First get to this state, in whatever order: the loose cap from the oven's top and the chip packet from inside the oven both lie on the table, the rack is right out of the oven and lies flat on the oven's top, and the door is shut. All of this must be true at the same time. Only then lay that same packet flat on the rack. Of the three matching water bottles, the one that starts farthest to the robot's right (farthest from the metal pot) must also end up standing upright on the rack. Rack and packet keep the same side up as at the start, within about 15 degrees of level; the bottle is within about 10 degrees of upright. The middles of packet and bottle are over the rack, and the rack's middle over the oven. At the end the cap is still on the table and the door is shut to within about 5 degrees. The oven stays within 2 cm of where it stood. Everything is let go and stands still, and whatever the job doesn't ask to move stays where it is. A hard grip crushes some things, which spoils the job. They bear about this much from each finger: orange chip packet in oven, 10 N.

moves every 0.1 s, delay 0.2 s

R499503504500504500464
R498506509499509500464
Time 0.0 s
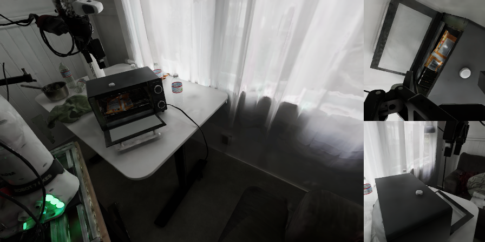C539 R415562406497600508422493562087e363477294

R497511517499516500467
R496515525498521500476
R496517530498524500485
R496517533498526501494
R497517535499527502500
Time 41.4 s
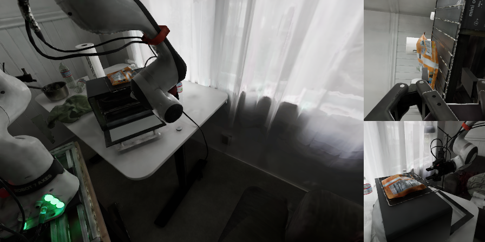C539 R445588426449511585517599497050e426480331

R493467501495482476500
R492472504495482476500
R491478506495483475500
R486488514494483475500
R482496521494484475500
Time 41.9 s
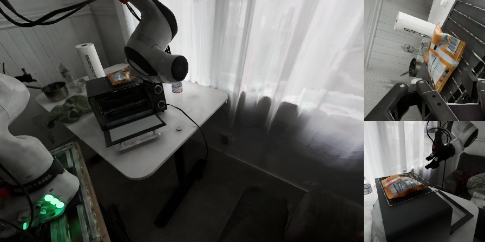C539 R442573427439529574546589503050e410473330

R477503528495483475500
R474507533495483475500
R482508523497487482500
R483509524497487482500
R484510526497486481500
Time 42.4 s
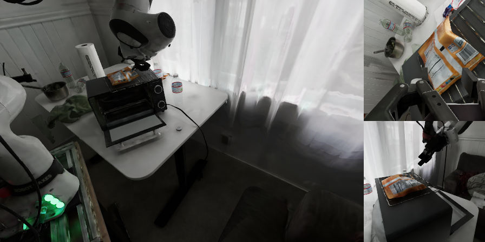C539 R433570436439551561569572509050e398471331

R490509520498489485500
R485508526498487483500
R483508529498486481500
R488507523498488484500
R484506528498488483500
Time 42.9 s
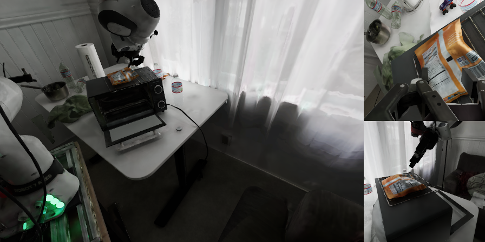C539 R426572444444565552581556517050e394470332

R483507531497487482500
R488506525497490486500
R484506531497489485500
R483507535498488483500
R489507530498490487500
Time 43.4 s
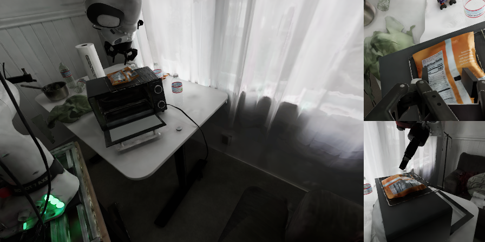C539 R418573453453577543588538528050e391471333

R484507535498489486500
R484507536498488485500
R488507533498490488500
R486507534499491489500
R488506532499491490500
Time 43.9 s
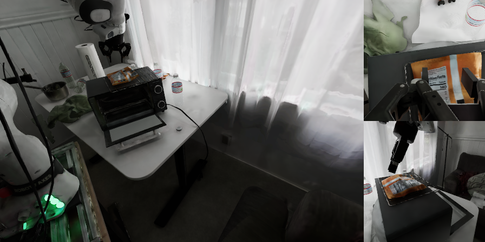C539 R411574461466587536590519539050e392471336

R490506530499492491500
R492506526499493494500
R494505524499494495500
R496505523500495496500
R496505522500496496500
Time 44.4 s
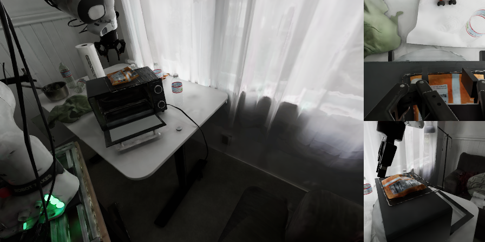C539 R406575468476592532588507547050e395472339

R496505521500496497500
R496505519500496497500
R497505519500496497500
R497505519499496497500
R498505517499497498500
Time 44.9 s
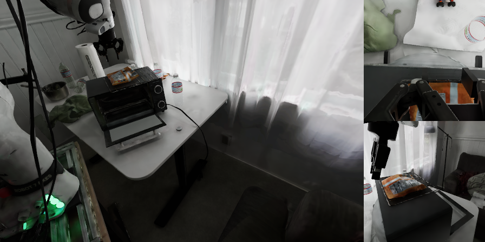C539 R404575471481593531586501550050e397473342

R499505515
R501505513
R503504511
R503504511
R502504509
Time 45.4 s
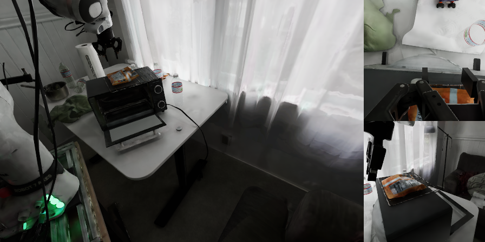C539 R402576473483594530585499552050e398474344

R501504506
R500503503
hold
hold
R499498498
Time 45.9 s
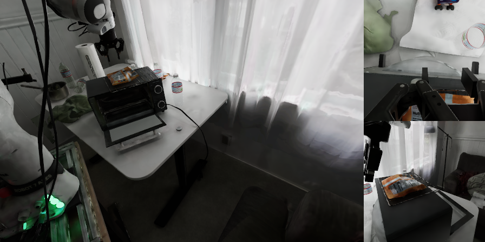C539 R403577476482594530585500553050e401475346

R499498497
R500498497
R501499497
R501499496
R501499496
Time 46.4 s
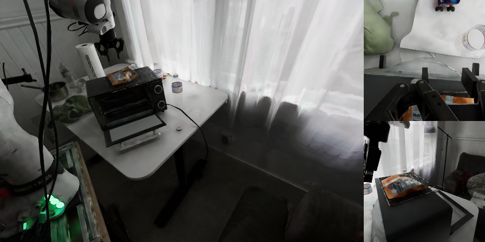C539 R402577477481594530585500553050e402475346

R502499497
R502499497
R502500497
R501501498
R501501498
R500502498
R500502499
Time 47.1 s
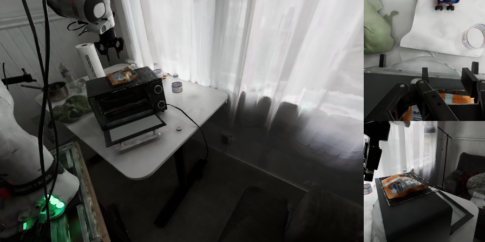C539 R403576476482594529585500553050e401475346

hold
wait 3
R500511501
R501522501
R501534502
R502544505501501501500
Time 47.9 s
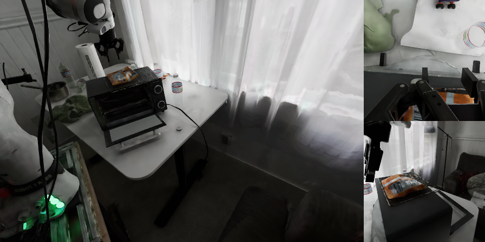C539 R403578475482594529585500553050e402475346

R505541501
R508534496502502501500
R513522488502502501500
R517511480502502500500
R520504474502502500500
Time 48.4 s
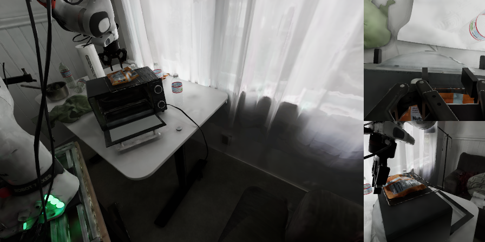C539 R405590472482594529586500551050e405476348

R522499470
R521497468502502499500
R518497470
R513497476502501499500
R510497480
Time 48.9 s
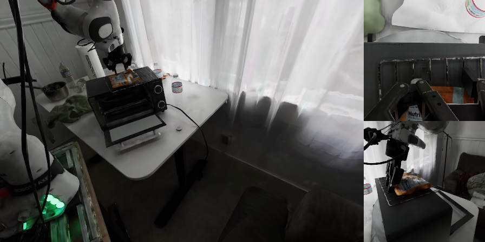C539 R413592463483594529588501547050e402474344

R508498483502500500500
R507498486
R506498488502500500500
R505498490
R503498494
